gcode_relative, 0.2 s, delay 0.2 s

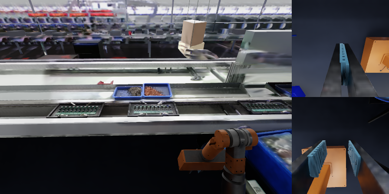R 385 -202 38, 27 0 -96, 0 -100 0, 34. L 407 699 29, -1 0 -100, 1 -100 0, 0. Base. Camera 53 2 607, 85 -1 -53, -1 -100 0

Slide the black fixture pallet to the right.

T1 G91 G1 X0.0 Y0.0 Z0.0 A0.0 B0.0 C0.0 S33.5
M100 (base) 9.7 -1.0 0.0
